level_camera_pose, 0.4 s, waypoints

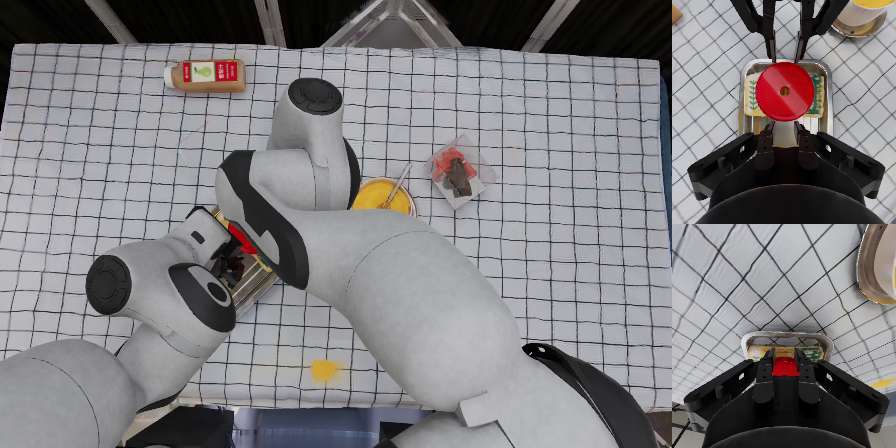R -109 847 186, -26 94 -22, 71 3 -70, 30. L -197 851 95, 20 95 22, 73 0 -68, 30. Camera 911, 0 99 17, 100 0 0
R473712296474594478571503430030 L451713274520595522573500432030

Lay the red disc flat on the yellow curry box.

R471717294478595476572500431030 L453715275523595523572500431030
